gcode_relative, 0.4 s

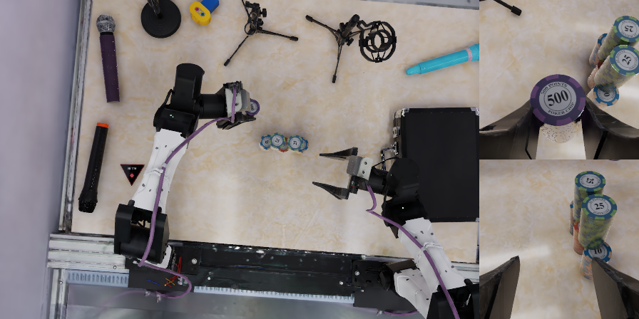R 265 -82 145, 17 97 -16, 98 -18 -3, 66. L 397 101 161, 13 -93 -35, -98 -16 6, 39. Camera 217 116 1281, 5 0 -100, 7 -100 0

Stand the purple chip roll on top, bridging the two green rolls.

T2 G91 G1 X-9.0 Y-11.6 Z0.8 A-3.0 B0.5 C-0.7 S27.2
